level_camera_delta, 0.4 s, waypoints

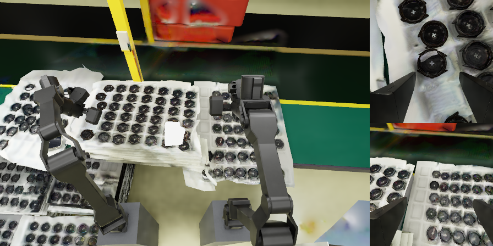R 172 580 449, -4 65 76, 100 2 4, 86. L -396 734 499, 19 89 41, 92 -2 -38, 55. Camera 848, 1 85 53, 100 -1 0

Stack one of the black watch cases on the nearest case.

R500500500 L503499525501502499501
